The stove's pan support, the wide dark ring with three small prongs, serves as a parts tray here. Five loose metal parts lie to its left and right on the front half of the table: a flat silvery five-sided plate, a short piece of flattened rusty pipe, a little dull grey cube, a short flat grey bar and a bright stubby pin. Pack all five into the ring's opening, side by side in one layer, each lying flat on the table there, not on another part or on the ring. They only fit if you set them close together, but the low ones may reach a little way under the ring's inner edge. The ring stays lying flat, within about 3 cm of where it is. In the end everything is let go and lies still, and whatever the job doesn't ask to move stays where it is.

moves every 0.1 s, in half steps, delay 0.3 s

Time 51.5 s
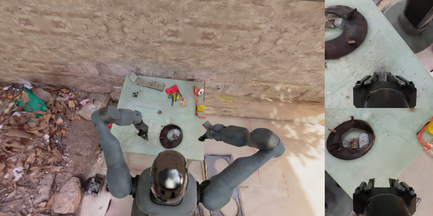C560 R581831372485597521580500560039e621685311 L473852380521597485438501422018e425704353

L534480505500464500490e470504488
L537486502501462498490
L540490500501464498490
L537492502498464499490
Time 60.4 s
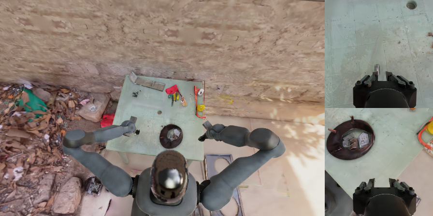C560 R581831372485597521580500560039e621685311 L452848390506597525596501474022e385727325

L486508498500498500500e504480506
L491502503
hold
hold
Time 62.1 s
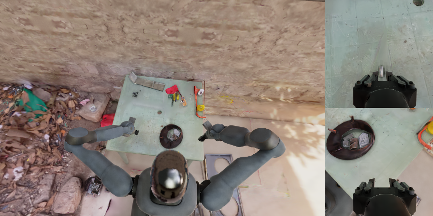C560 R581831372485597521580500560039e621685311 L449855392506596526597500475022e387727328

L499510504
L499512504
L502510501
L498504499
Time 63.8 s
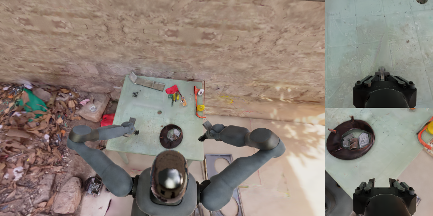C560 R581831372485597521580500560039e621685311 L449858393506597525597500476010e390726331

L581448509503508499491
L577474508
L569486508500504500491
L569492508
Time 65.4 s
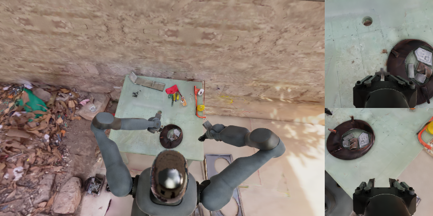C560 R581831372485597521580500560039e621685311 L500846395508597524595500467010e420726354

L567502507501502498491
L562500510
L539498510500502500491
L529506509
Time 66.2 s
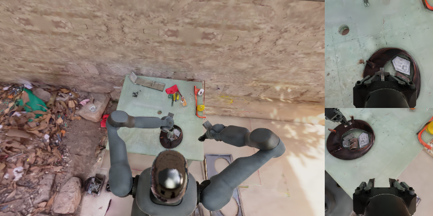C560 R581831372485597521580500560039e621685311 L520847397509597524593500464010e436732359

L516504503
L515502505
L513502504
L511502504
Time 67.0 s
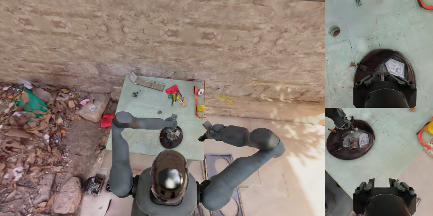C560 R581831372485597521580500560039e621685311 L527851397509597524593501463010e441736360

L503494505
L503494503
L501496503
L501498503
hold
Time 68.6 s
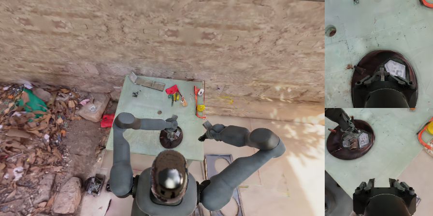C560 R581831372485597521580500560039e621685311 L528856399510596525593500462010e443739360

L499510496
L499506497e497512497
L501504498e497510497
L499504496
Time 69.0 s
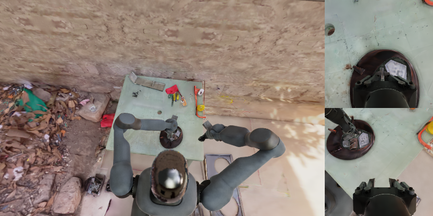C560 R581831372485597521580500560039e621685311 L528858398510596525593500462010e444741360

L497502497
L499502497
hold
hold
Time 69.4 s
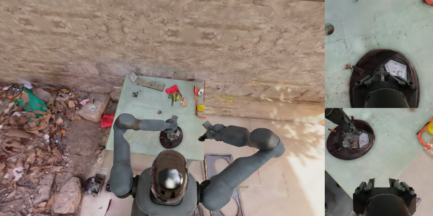C560 R581831372485597521580500560039e621685311 L528858398510596525592500462010e443742360

L499502497500502500514
L500502500500502500506
L501502498
L498500499
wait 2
L500488500
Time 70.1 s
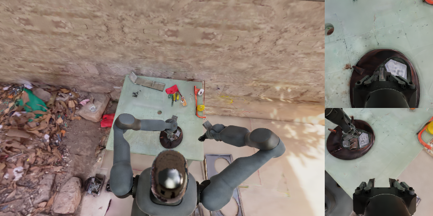C560 R581831372485597521580500560039e621685311 L528858398510596525592500461016e443741360

L500474500
L501454503
L501442503
L487422500500504500500
L470408495500506500500
L446416493501506498500e424458482
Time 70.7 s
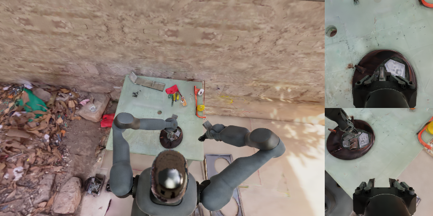C560 R581831372485597521580500560039e621685311 L527851398510596524592500461016e440737360

L430432484500508500500e412466474
L424460482500508500500
L438472484501508498500
L438482482
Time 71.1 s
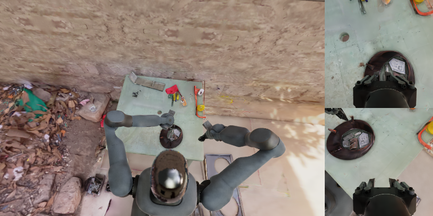C560 R581831372485597521580500560039e621685311 L516835397510597523591501458016e428729357

L438488484500506500500e448470471
L435496485500506500500e449468469
L437498488499504502500
L463498490
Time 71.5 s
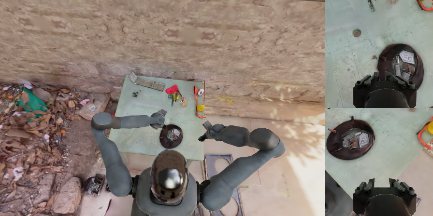C560 R581831372485597521580500560039e621685311 L503831394512596523589500454016e414724351

L471498493500504500500
L469498492e482470484
L466500493e486464485
L476496496
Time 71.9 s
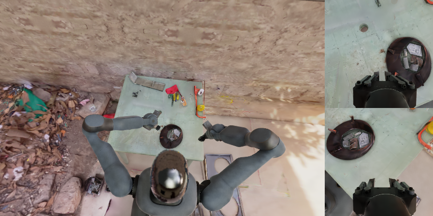C560 R581831372485597521580500560039e621685311 L493831393512597523588500452016e407721346

L480498498500502500500
L484498497
L486498498e503466497
L489500496e509458499
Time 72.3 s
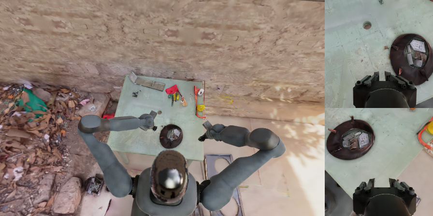C560 R581831372485597521580500560039e621685311 L488831391512597523587500451016e404716344

L487496500
L488498498502502501500
L490500497
L497500497e510474501
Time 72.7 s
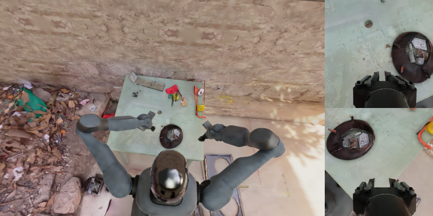C560 R581831372485597521580500560039e621685311 L485831391513597522587500450016e404712343

Le513474504
L499496504
hold
hold
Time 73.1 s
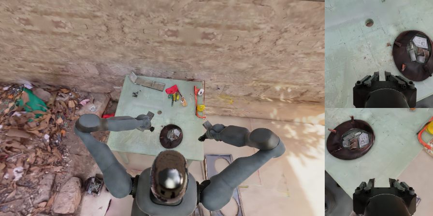C560 R581831372485597521580500560039e621685311 L483831391513597523586501450016e403710342

hold
hold
hold
hold
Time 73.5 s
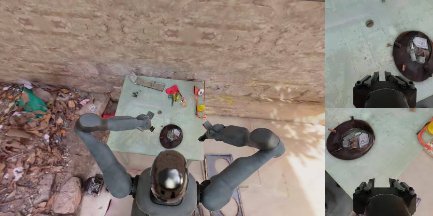C560 R581831372485597521580500560039e621685311 L483831391513597523586501450016e404709342

hold
hold
hold
hold
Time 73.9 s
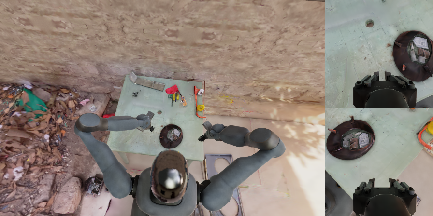C560 R581831372485597521580500560039e621685311 L483831391513597523586501450016e404709342

hold
hold
hold
hold
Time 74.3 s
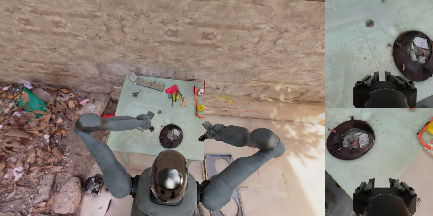C560 R581831372485597521580500560039e621685311 L483831391513597523586501450016e404709342

done
